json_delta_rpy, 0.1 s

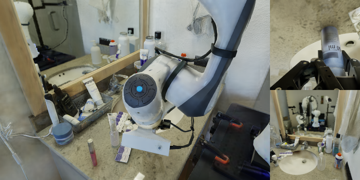R 383 160 58, 23 -53 -82, 92 39 1, 36. Camera 127 571 511, 54 -66 -52, -78 -63 -1

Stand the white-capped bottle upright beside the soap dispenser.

{"arm": {"position": {"x": 0.2, "y": -0.4, "z": 3.1}, "grip": 0.00}}
